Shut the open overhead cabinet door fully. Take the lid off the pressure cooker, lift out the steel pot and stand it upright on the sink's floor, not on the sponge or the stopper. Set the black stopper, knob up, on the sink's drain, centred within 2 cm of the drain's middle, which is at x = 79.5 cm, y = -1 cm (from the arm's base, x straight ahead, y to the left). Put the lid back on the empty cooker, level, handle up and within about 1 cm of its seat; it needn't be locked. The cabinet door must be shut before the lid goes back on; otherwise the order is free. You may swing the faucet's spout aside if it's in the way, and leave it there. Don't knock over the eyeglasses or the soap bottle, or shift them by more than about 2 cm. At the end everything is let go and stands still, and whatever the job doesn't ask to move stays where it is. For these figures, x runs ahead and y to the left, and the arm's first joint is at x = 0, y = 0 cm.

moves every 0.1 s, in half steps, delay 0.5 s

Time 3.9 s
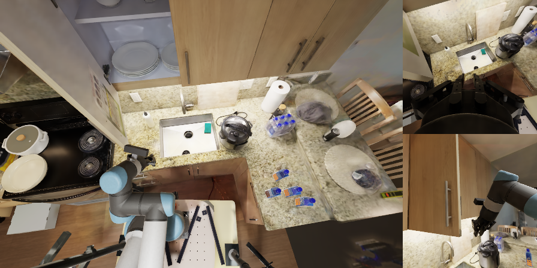C563 R433692318506579560598508481025

R455496491526480490489
R454498490523482493500
R454500490522484494500
R451500490519486497500
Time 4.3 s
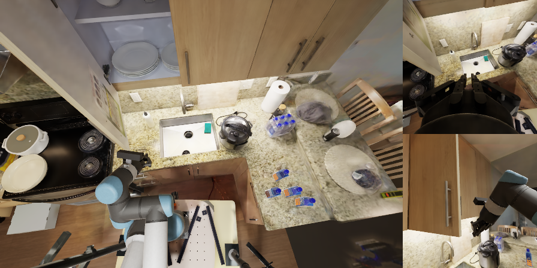C563 R428691317504572569599505489014

R451502490519486497500
R451502490517488498490
R451502490517488498497
R450502491517488498497
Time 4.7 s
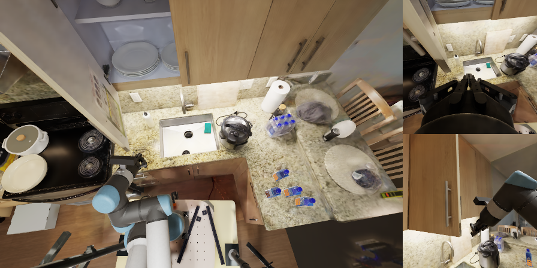C563 R423689317500564577600502497003

R450504491516488500497
R450504491516490500500
R450504491514490501500
R450504491514490501500
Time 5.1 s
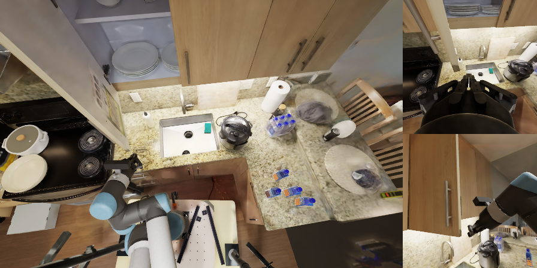C563 R417688316497557582600501503003

R450504491514490501499
R457504493511492501499
R463506503510494499499
R468506515507494499499
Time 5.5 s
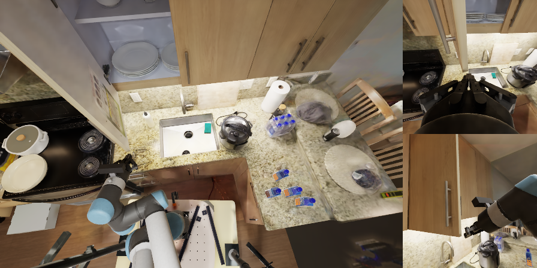C563 R411687315493551586600501508001

R469508525504496499499
R470508532504496499499
R471506536504496499499
R475504532
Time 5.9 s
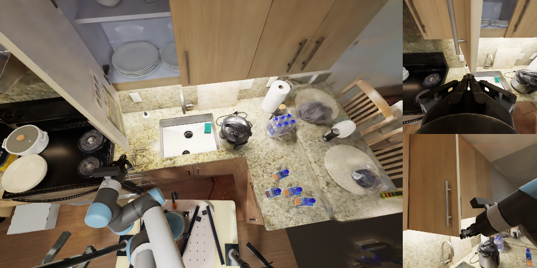C563 R405687314489545588599501512001

R486502533
R499502535
R510502539
R517502541
